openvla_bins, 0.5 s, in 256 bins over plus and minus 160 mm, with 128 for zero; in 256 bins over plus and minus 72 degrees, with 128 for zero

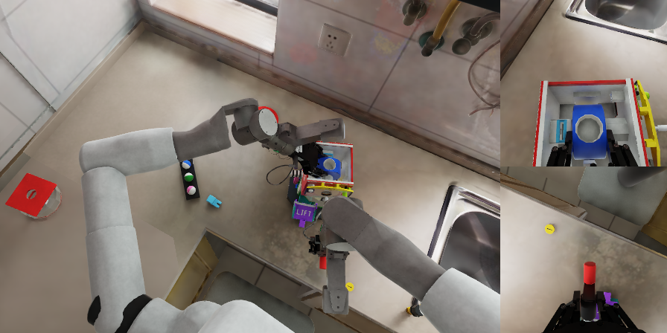R 183 209 817, 9 42 90, -99 -6 13, 20. L 191 -3 889, 70 34 62, -10 91 -39, 40. Camera 1024, 0 -41 -91

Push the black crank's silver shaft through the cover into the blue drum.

128 122 130 127 127 128 0 128 128 128 128 128 128 0
